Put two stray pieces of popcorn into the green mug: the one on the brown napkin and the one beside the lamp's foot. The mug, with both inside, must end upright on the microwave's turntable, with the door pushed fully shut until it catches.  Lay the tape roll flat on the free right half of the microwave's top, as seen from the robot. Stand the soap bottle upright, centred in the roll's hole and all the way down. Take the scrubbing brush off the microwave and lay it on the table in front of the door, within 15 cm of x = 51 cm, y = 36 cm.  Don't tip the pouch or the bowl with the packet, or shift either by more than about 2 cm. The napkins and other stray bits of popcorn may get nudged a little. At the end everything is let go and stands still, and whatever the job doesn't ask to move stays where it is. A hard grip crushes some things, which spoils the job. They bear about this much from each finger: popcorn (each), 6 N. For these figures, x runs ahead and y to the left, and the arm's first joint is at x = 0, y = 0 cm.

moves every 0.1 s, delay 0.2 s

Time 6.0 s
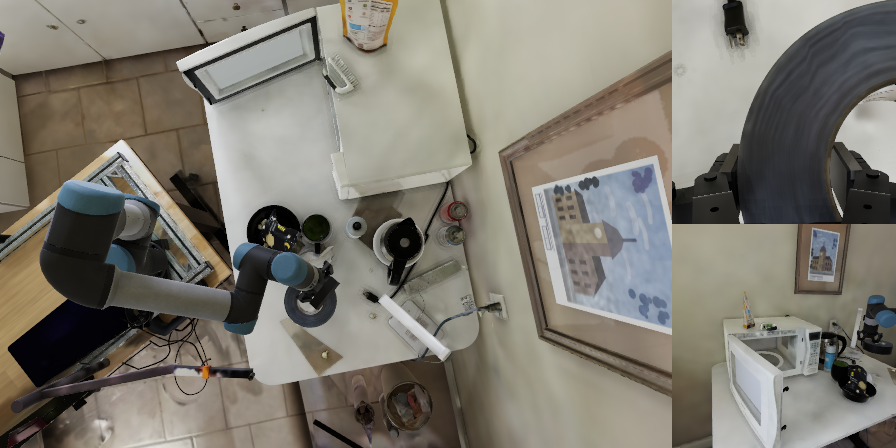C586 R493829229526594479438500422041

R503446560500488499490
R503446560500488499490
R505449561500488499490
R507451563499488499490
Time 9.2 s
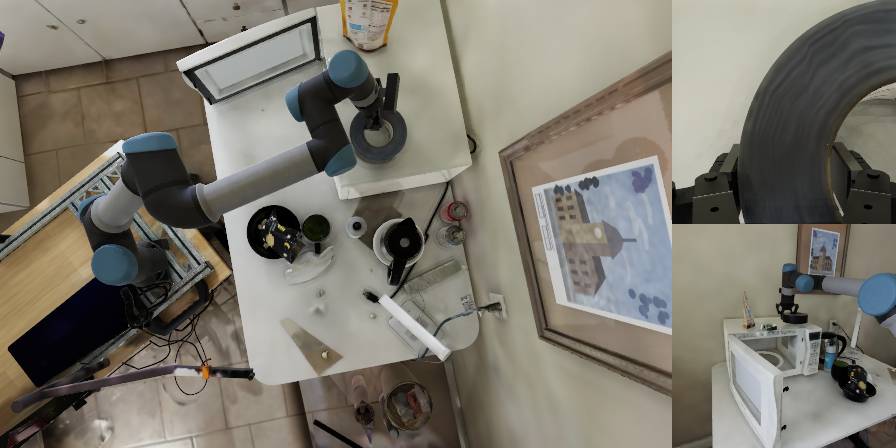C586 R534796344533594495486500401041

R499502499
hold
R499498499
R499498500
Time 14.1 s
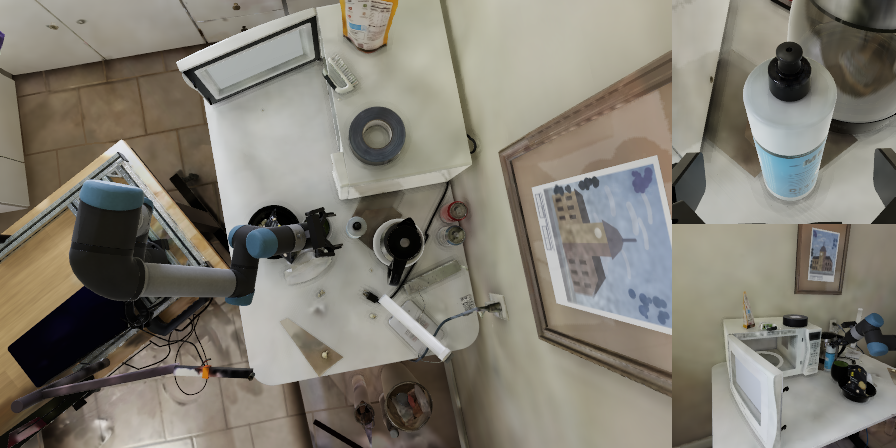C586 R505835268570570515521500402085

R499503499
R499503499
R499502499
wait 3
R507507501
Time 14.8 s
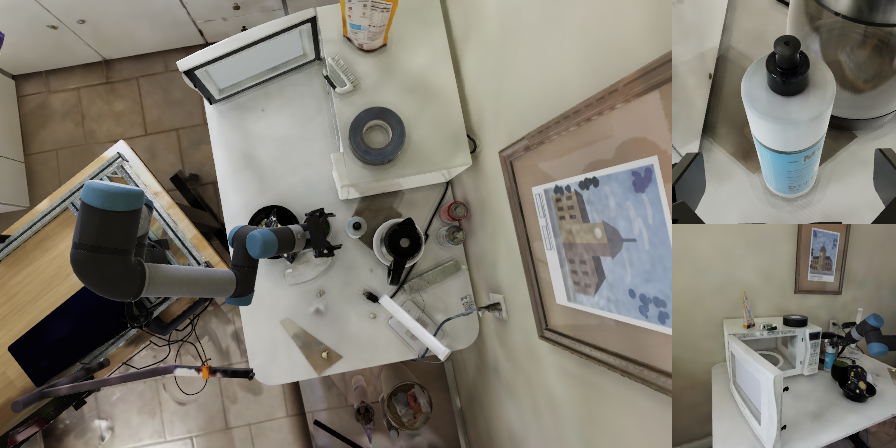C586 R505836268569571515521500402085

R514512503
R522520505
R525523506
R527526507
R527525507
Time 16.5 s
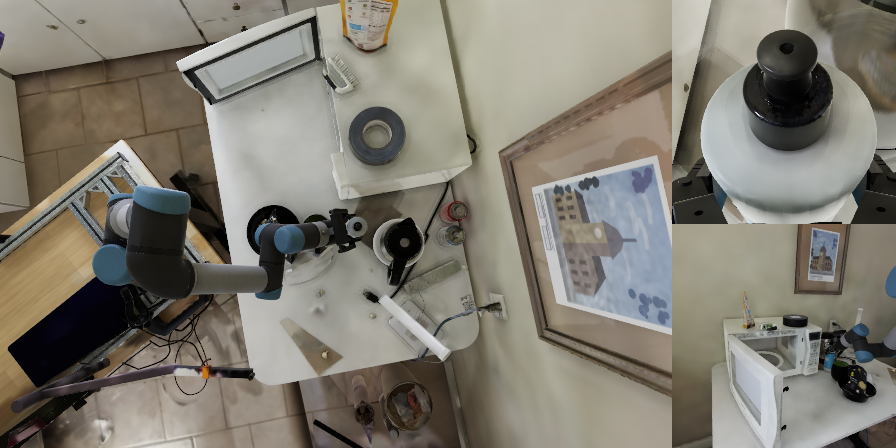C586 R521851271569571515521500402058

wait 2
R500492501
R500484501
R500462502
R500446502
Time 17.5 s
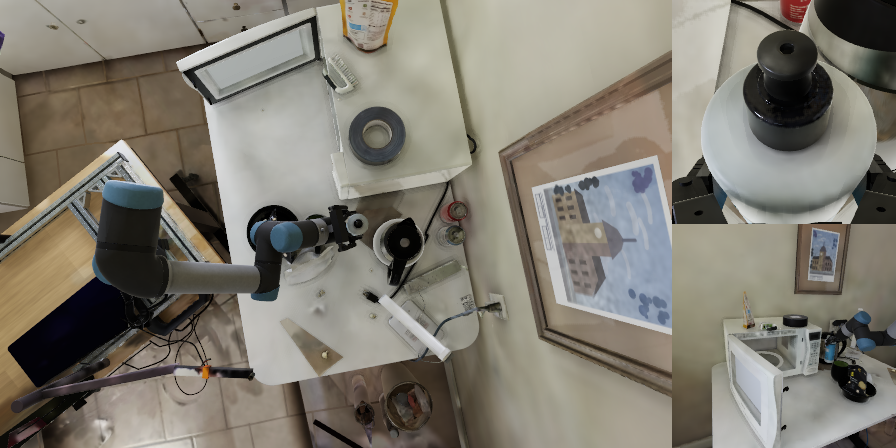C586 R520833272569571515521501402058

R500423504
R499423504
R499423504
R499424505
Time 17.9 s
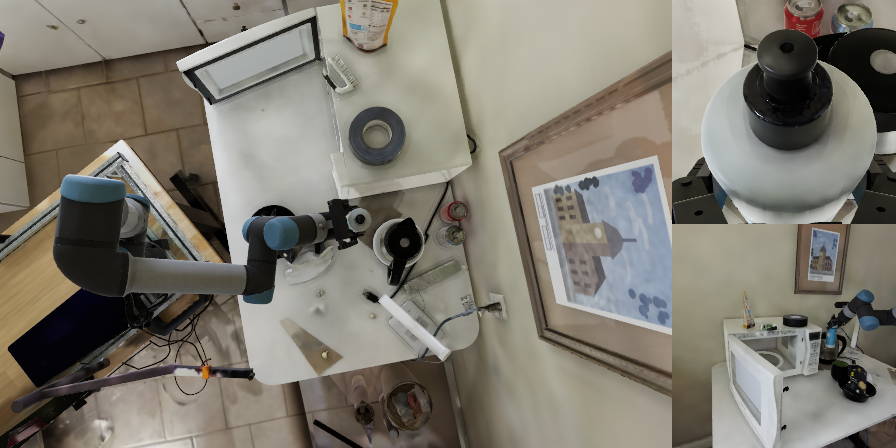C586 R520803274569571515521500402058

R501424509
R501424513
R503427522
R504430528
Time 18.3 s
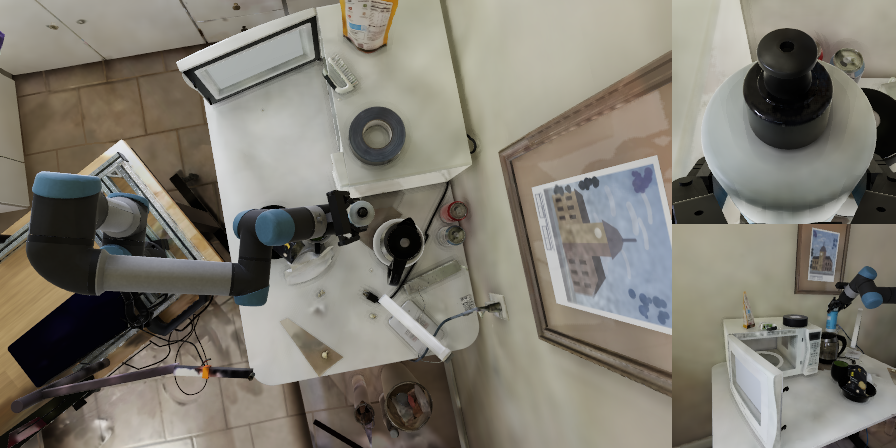C586 R520777277569571515521500402058

R508441542
R511451551
R514472562
R515486566
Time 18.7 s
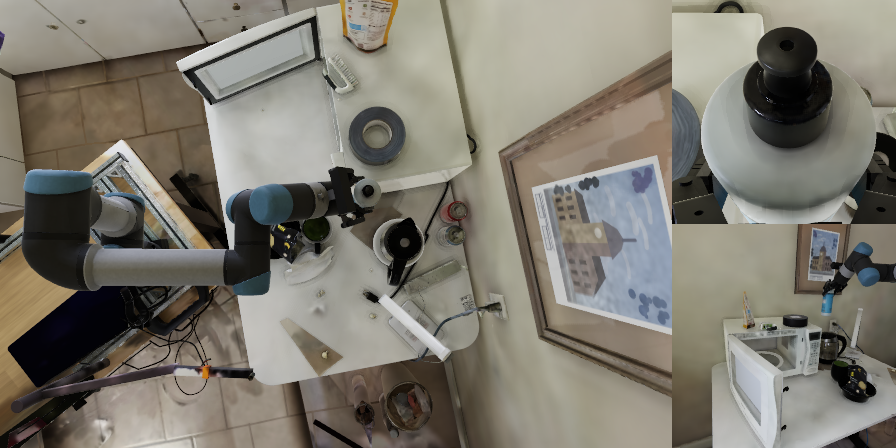C586 R523755290569571515521500402058

R516500569
R517503570
R516505564
R514505558
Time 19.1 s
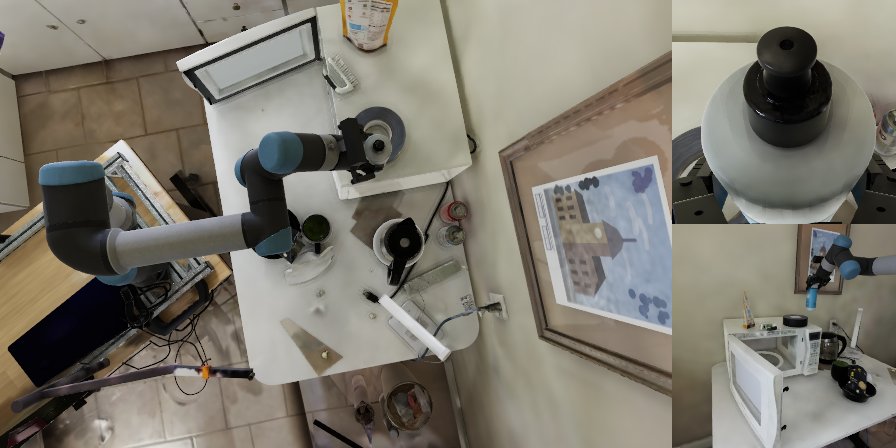C586 R529753315569571515521500402058

R509509537
R505513521
R502510505
R501505502
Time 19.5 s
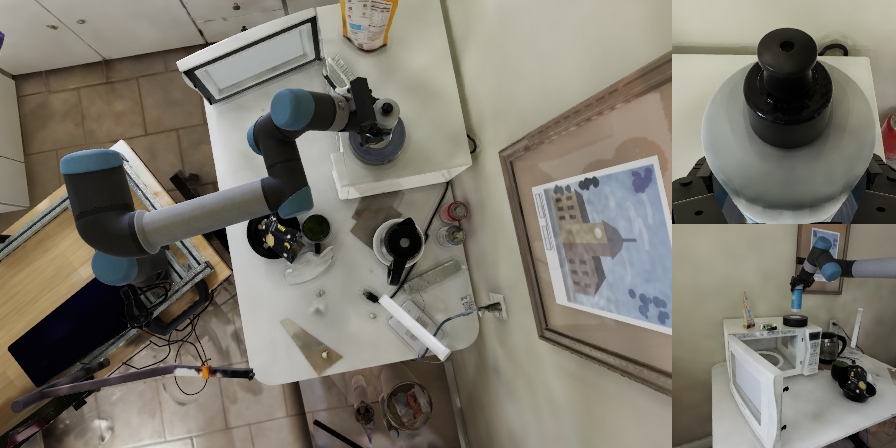C586 R533756330569571515521500402058

hold
hold
R500506499
R500511499
R500521499
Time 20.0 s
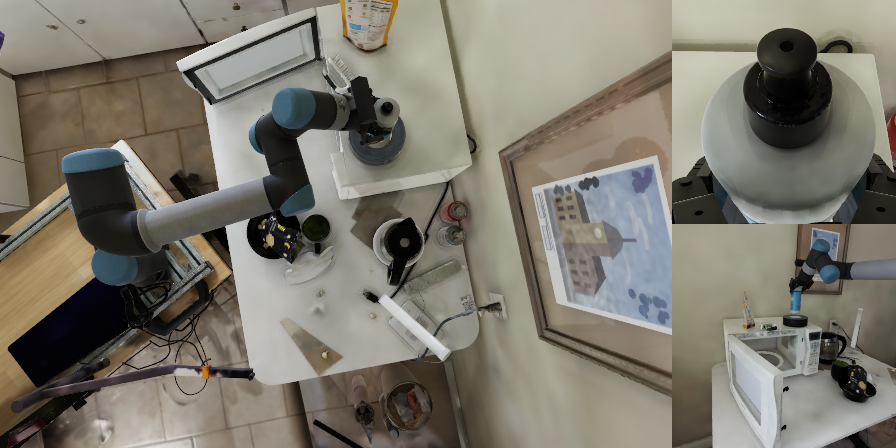C586 R533757331569571515521500402058

R500525499
R500529499
R500528499
R500523499
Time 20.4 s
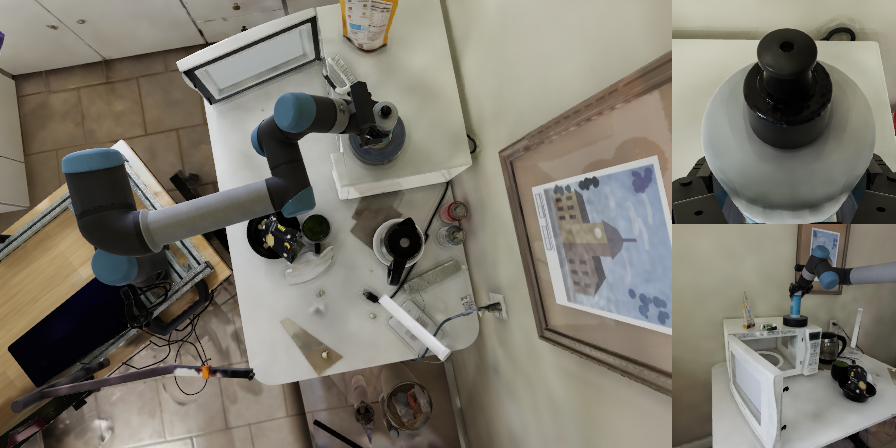C586 R533765331569571515521500402058

R500517499
R501511500
R501510500
R501507499
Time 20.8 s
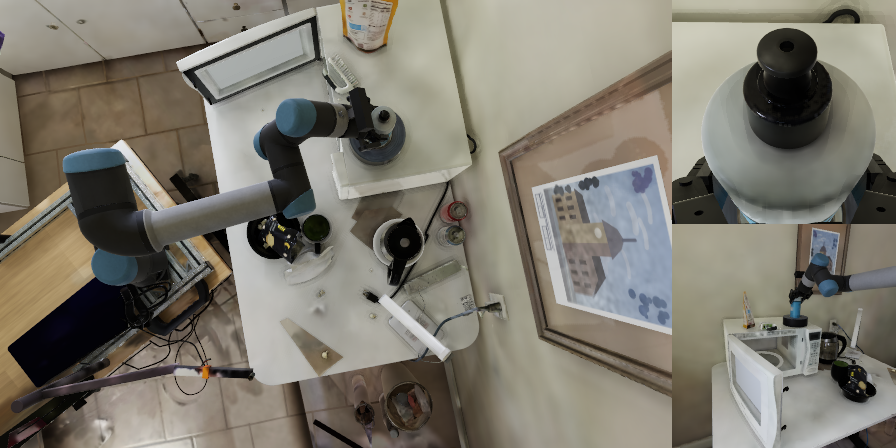C586 R533771331569571515521500402058

R500504499
R500502499
hold
hold
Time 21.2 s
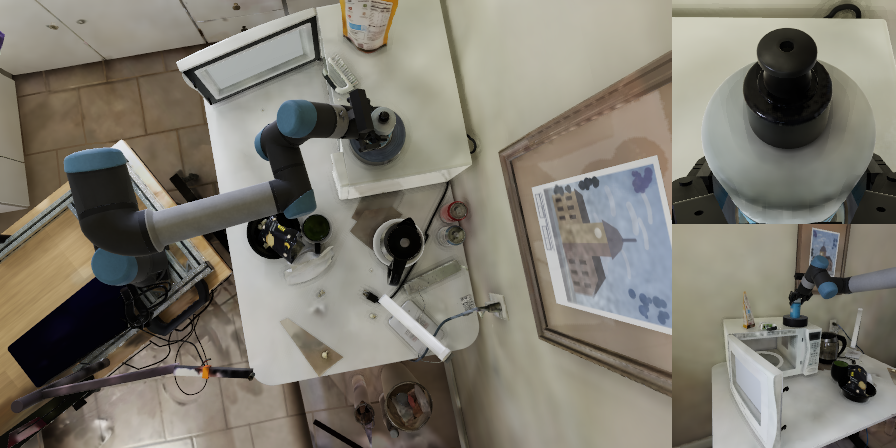C586 R533773331569571515521500402058

hold
hold
R500500499500500500527
R500500500500500500527
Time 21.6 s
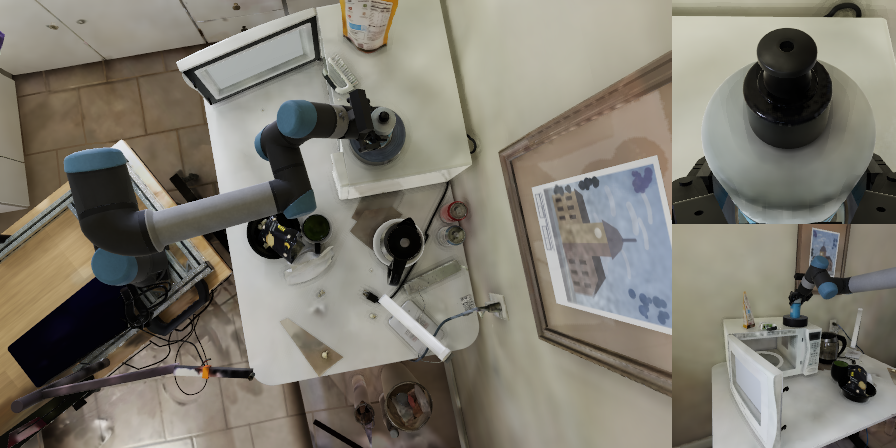C586 R533774331569571515521500402058

R500500500500500500527
R500500500500500500521
R500500500500500500509
hold
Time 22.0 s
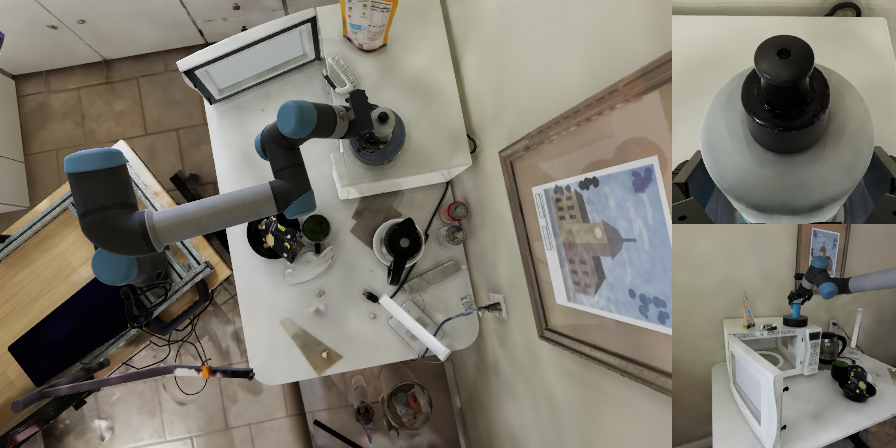C586 R533774331569571515521500402080

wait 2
R494495498
R487490497
R470478491
R459470487
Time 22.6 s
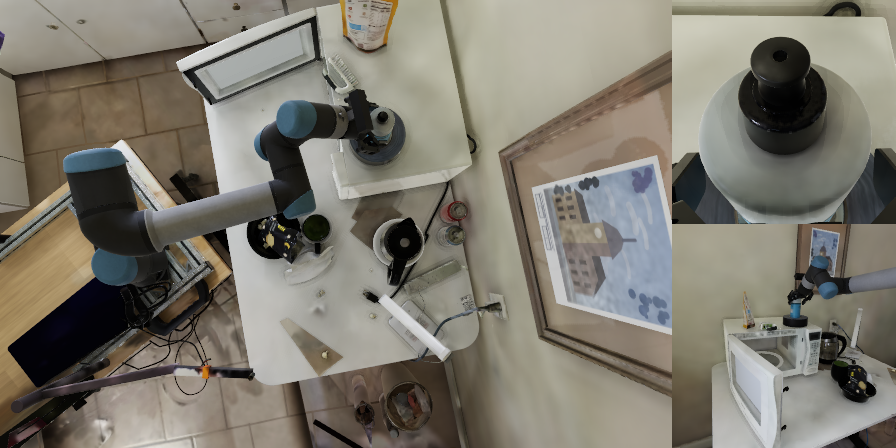C586 R531772330569571515521500402085

R454476472500503502460
R458488459500505504460
R469508443500507505460
R478518436500507505466
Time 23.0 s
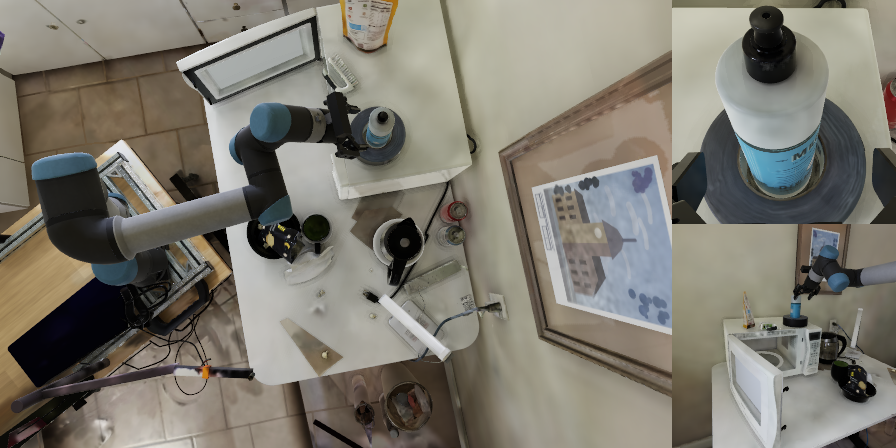C586 R517766322568572513518501402069

R484527432500508506480
R484527433500509506492
R484528433500509506500
R485528433500508506500
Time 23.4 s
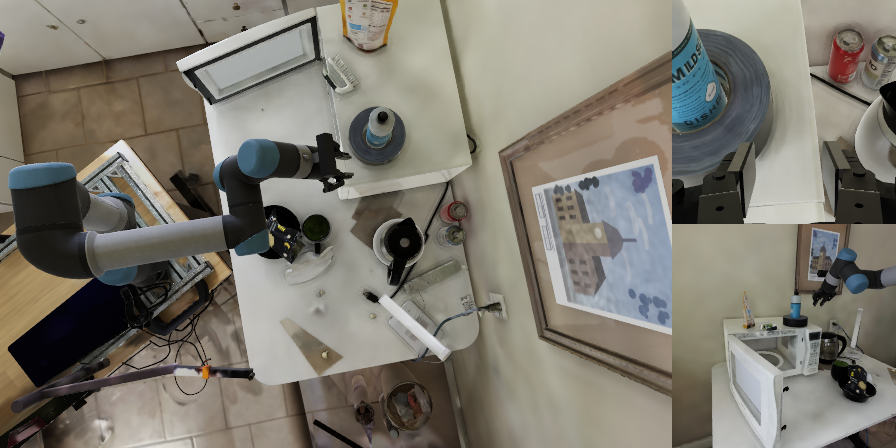C586 R510774298563577507509502400035

R487529433500508506500
R488531435500508506500
R490535437500508505500
R492538438501507505500
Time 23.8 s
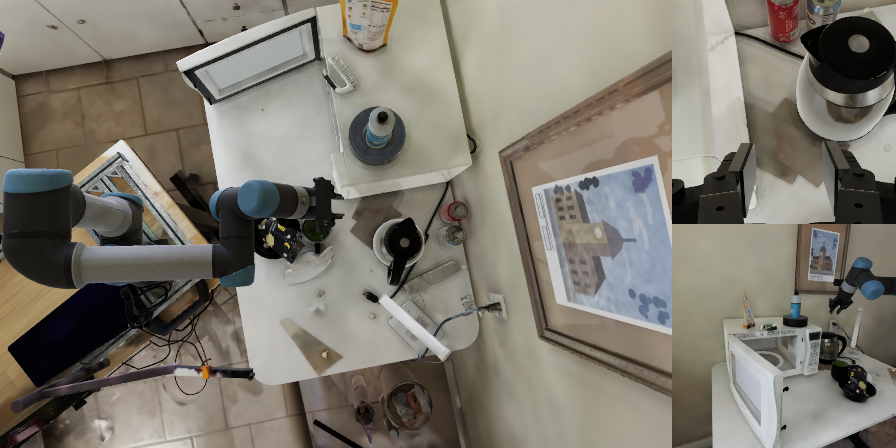C586 R505785274557582500498502400035

R496542440501507505500
R499545442500506505500
R503550446500506505500
R505553449500505504500
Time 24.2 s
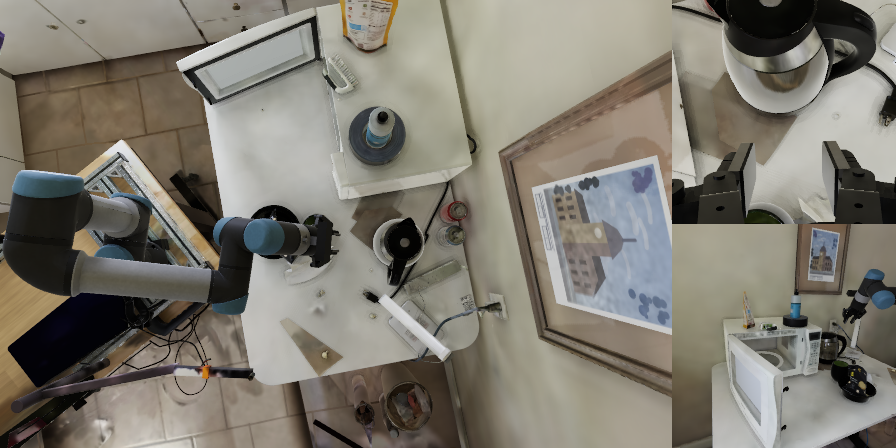C586 R503798255553585497490502401035

R509556452500505504500
R511558455500505503500
R513561457500504503500
R514562459500504503500
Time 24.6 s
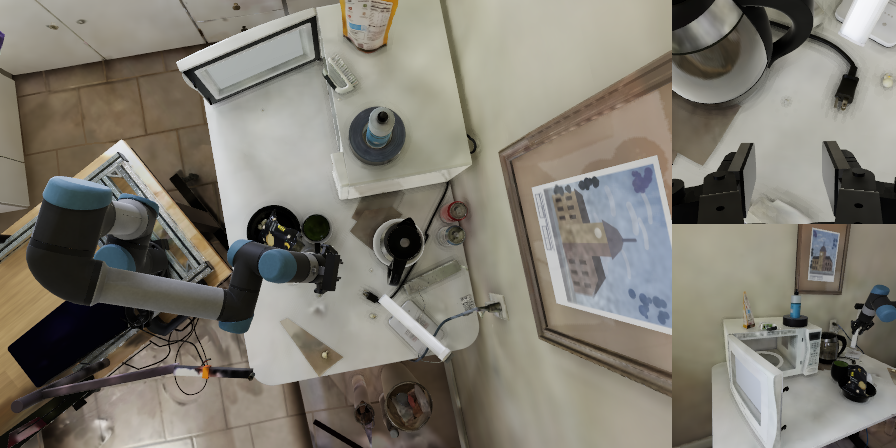C586 R505819235547588493482501402035

R514562460500503504500
R515561460500504503500
R517559460500504503500
R519557461500504502500
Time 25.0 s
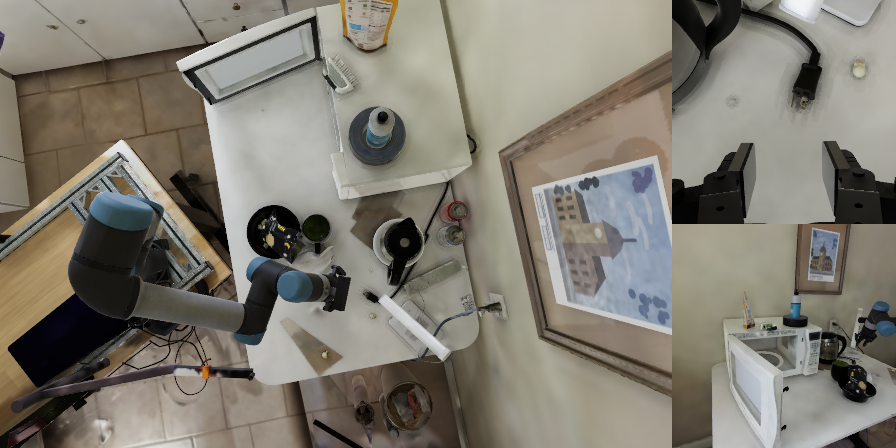C586 R509839222544589491478501402035

R521546467500502502500
R521537473
R524527479500501501500
R525525480
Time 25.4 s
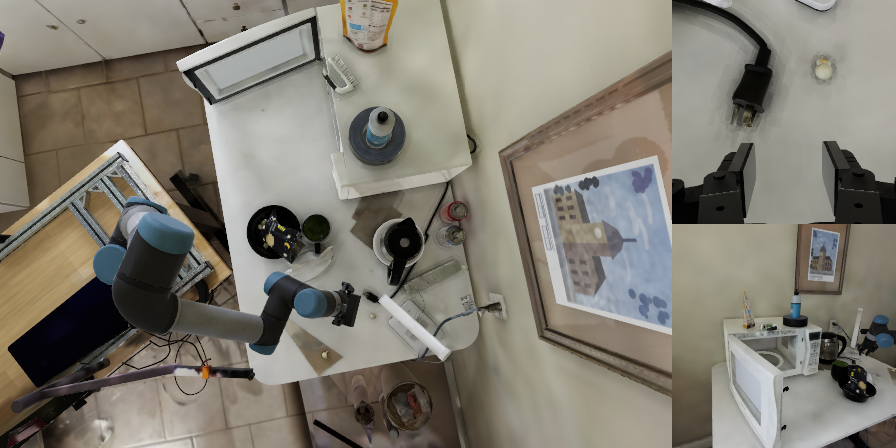C586 R517859208541591489475500403035

R523519484
R519516486
R511508493
R505504496
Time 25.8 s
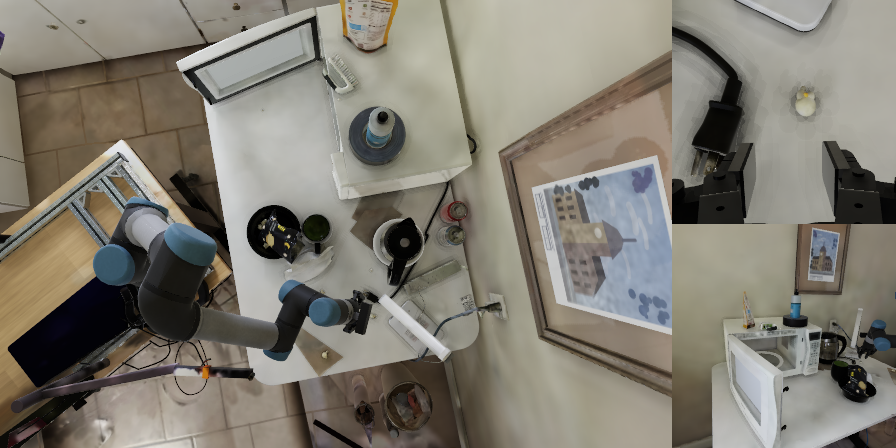C586 R525867202540591489474500404035

hold
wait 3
R505503497
R510507494
R517512490
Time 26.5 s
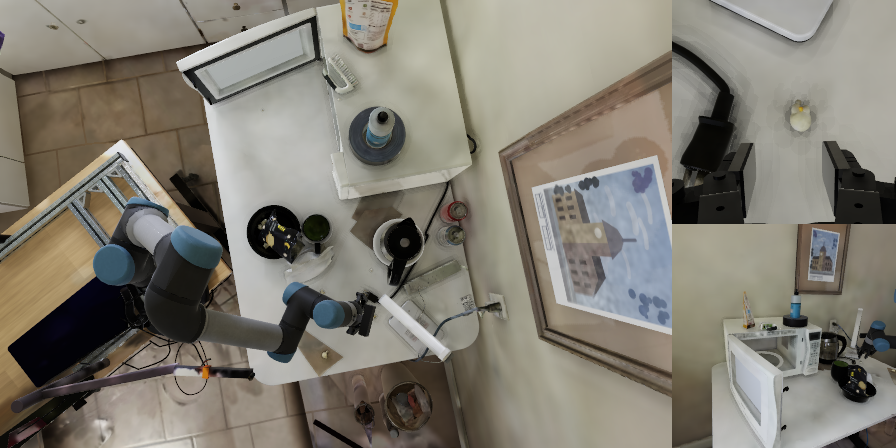C586 R526868201540591489474500404035

R520515489
R516517491500499500500
R510518494
R504517497
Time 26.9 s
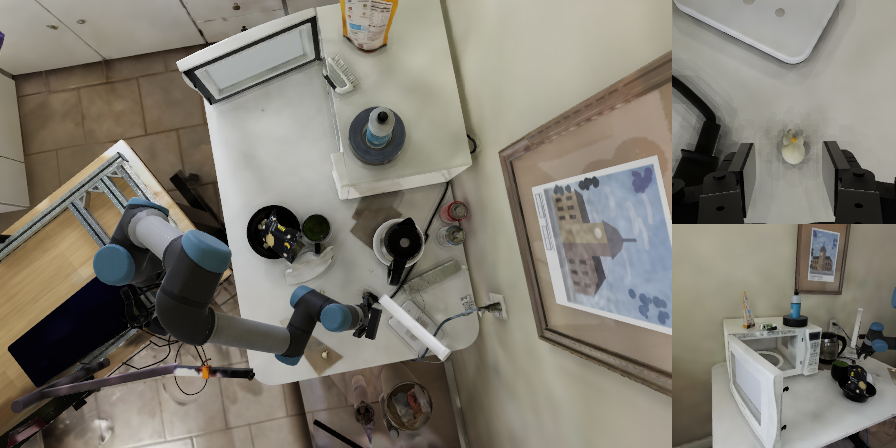C586 R532873197540591489474500404035

R502515498
R500508500500500500478
R500503500500500499478
R500500500500500500479
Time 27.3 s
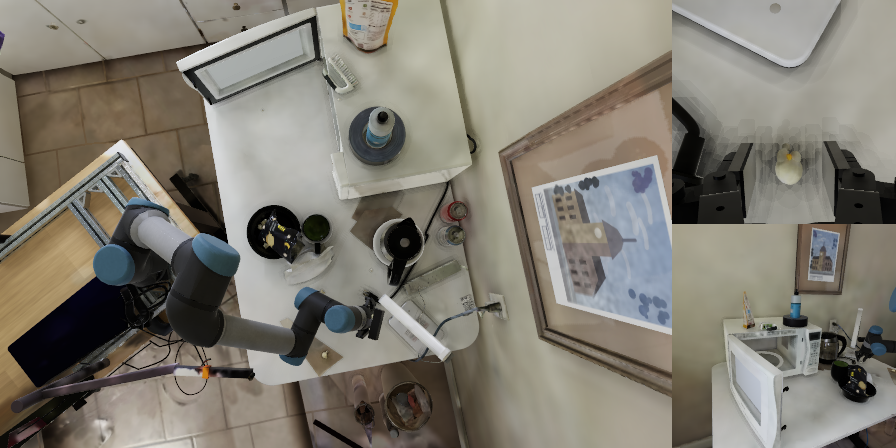C586 R533878196540591489474500403034

R500500500500500500493
hold
hold
hold
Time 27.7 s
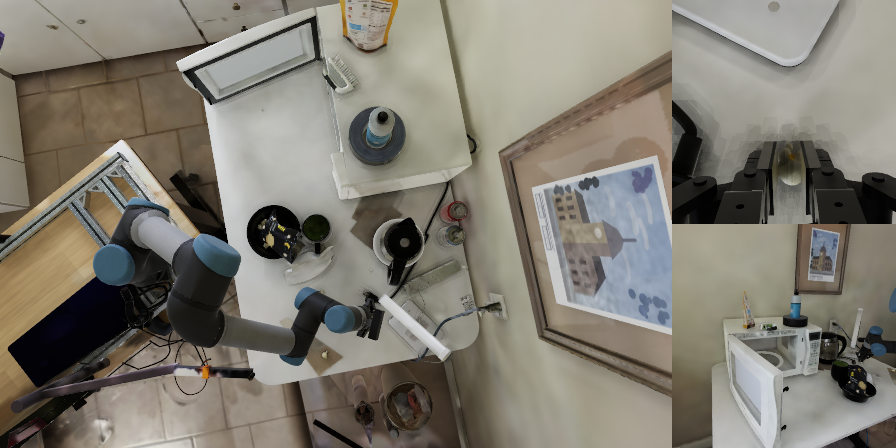C586 R533878196540591489474500403013

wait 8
R500493500
R499487500
R493477501
R487472502
R475467509501502500500
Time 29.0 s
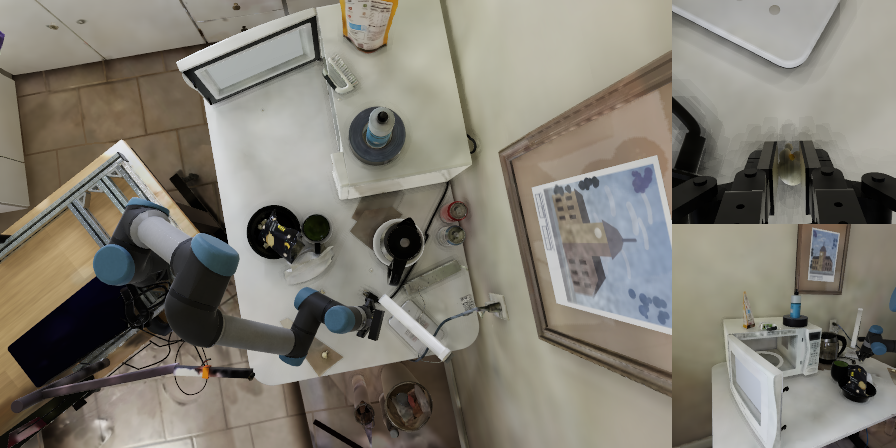C586 R533875197540591489474500403013

R468465515502504501500
R462466532504511505500
R462467544505515508500
R462469555506519510500
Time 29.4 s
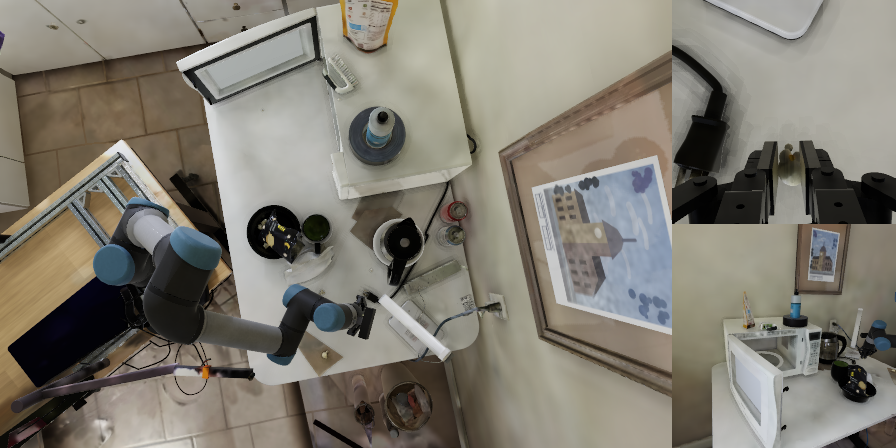C586 R522865202537592490469502405013

R462469557506519509500
R463471559506519509500
R463473560506519509500
R465477562506518509500
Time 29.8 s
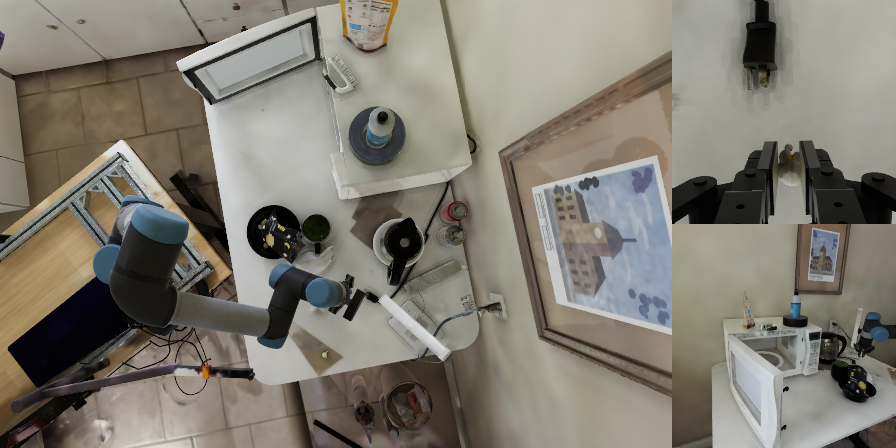C586 R508855223522597490447504415013

R467479564506517508500
R469484566506516507500
R471487567506515507500
R474492565505513507500
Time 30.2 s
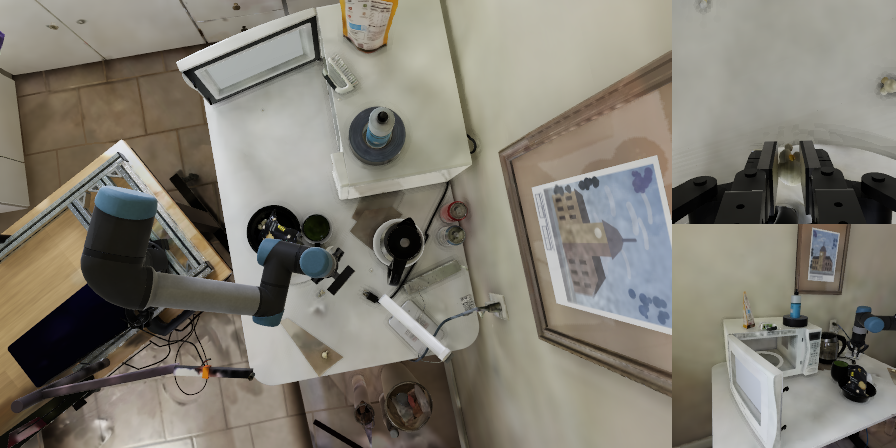C586 R496848246510599494430503429013

R478494562504512506500
R485496546503509504500
R491496532502506502500
R498496514
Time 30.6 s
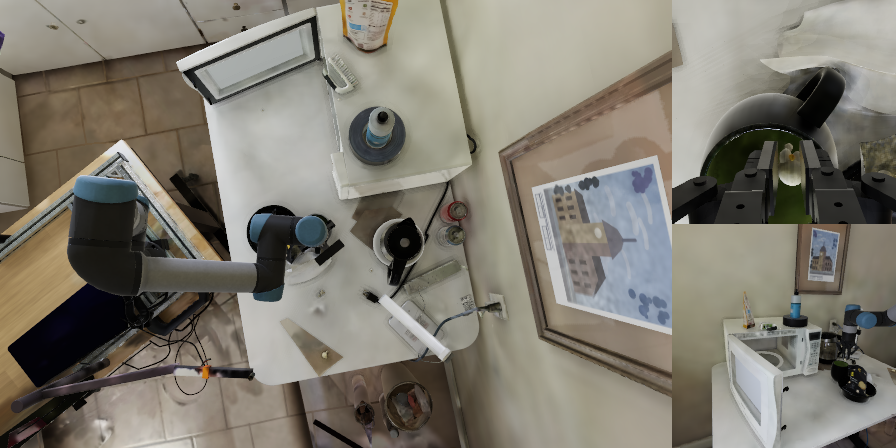C586 R487847268500600499419500441013

R501495506
R502495500
R502495500
R502496500
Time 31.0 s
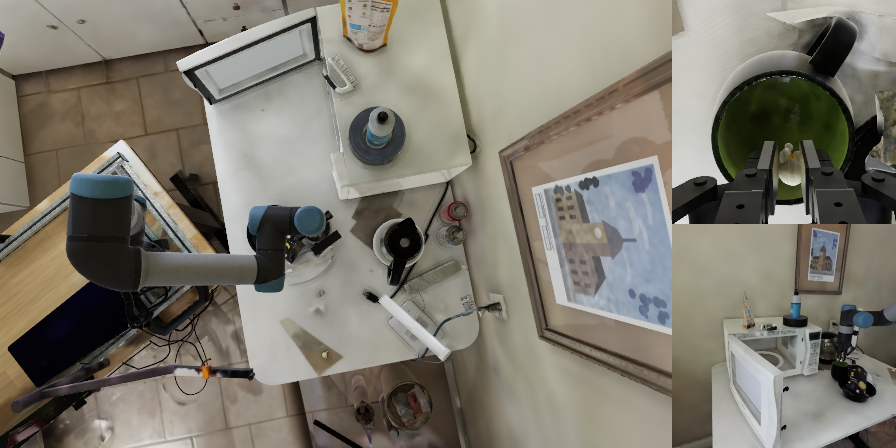C586 R486847271499600500418499443013

R502497500
hold
hold
hold
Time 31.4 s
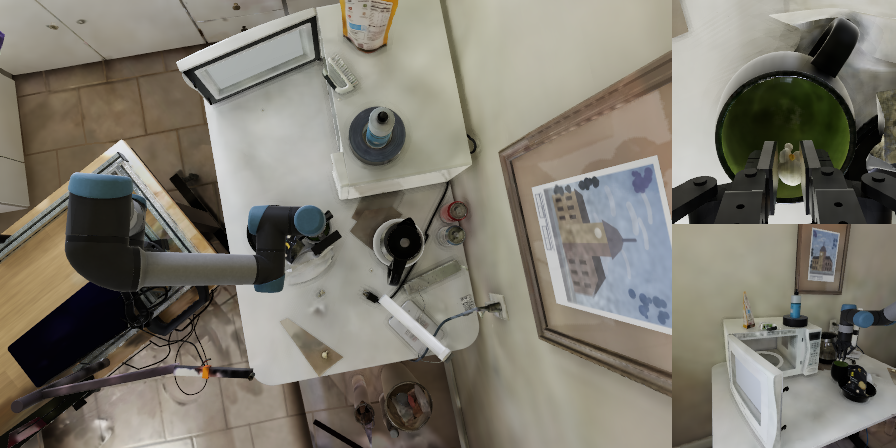C586 R486846271500600500418500442013

hold
R501506500
R501511500
R500520500
R499525500
R499529500
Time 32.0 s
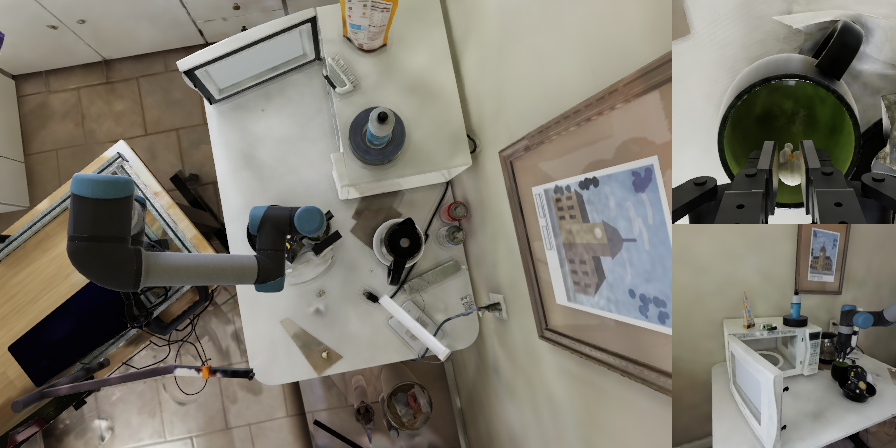C586 R487849271501600500418501442013

R499529500
R498526500
R498523500
R498514500
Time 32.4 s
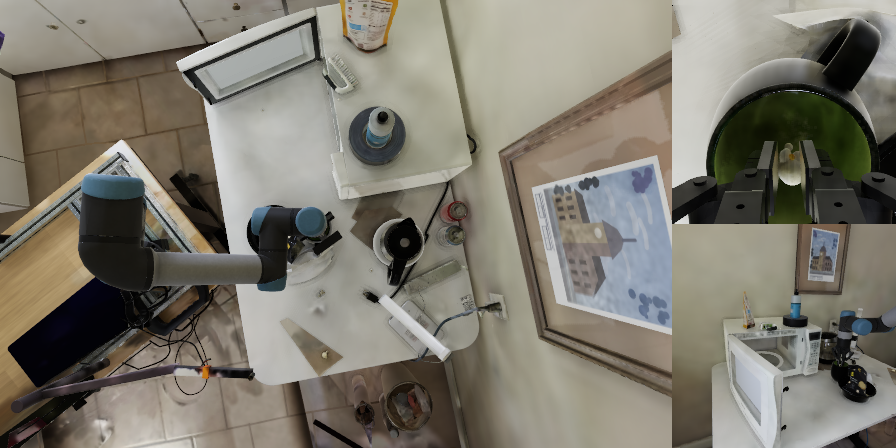C586 R487856271501600500418501442013

R498509500
R497505500
R497505500
R497504500
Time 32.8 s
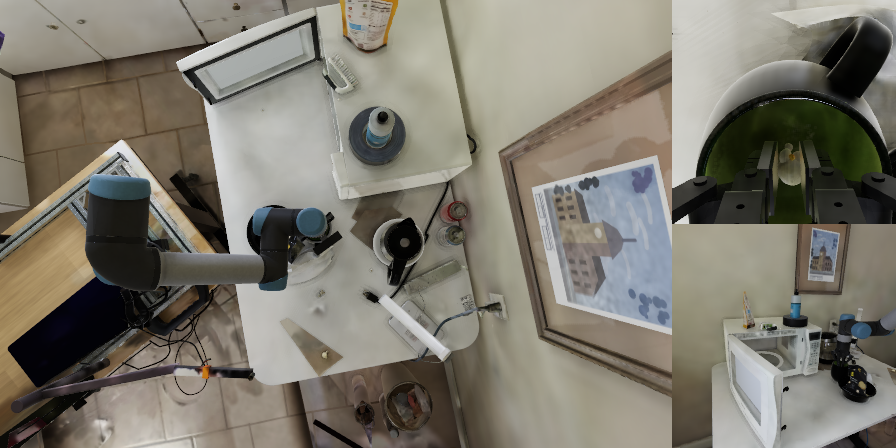C586 R487860271501600500418501442013

R498504500
R499503500
R499502500
hold
hold
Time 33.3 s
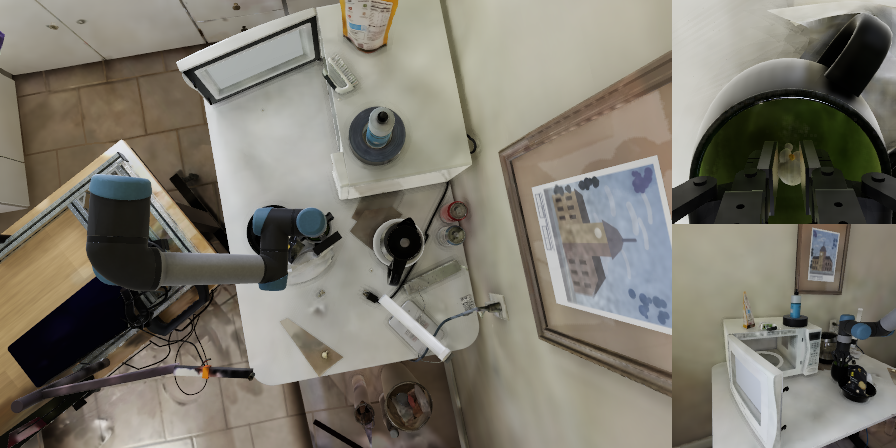C586 R487861271500600500418500442013

R500500500500500500506
R500500500500500500506
R500500500500500500506
hold
hold
